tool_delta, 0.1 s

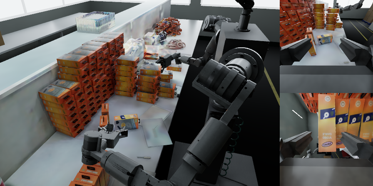R 137 680 1536, -61 5 -79, 4 100 4, 74. L -122 693 809, 15 37 92, 99 0 -16, 72. Camera 942, 0 51 86, 100 0 0

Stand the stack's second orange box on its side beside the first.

R504498519503496499499 L500500500500500500502
